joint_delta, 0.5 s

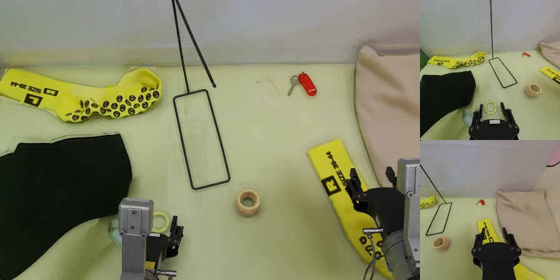R joints -31 16 7 -130 18 40 -4, 403 -260 111, 85 3 -52, 4 -100 0, 52. L joints 24 19 35 -124 -27 34 43, 340 99 40, 76 -6 -64, -8 -100 0, 52. Camera 154 -5 851, 39 2 -92, 1 -100 -1

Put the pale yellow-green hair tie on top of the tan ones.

R500500500500500500500501 L501503497501499499500501
